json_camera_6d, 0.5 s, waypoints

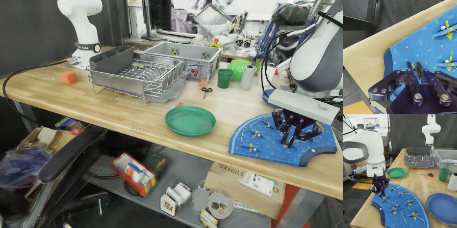R 350 83 581, -2 85 53, -66 -40 63, 16. Camera 414, 2 -84 -54
{"arm": {"position": [0.350, 0.083, 0.581], "rotation": [-0.749, 0.337, -0.570, -0.662, -0.405, 0.631], "gripper": 0.016}}

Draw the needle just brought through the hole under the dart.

{"arm": {"position": [0.350, 0.092, 0.591], "rotation": [-0.744, 0.352, -0.568, -0.668, -0.409, 0.621], "gripper": 0.016}}
